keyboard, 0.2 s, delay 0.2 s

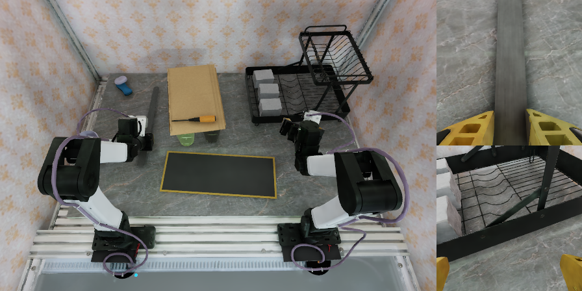R 316 759 523, 21 41 89, 96 9 -27, 96. L -296 835 509, 2 75 66, 100 -2 -1, 27. Camera 854, 0 87 49, 100 0 0

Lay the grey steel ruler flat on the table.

L> x10
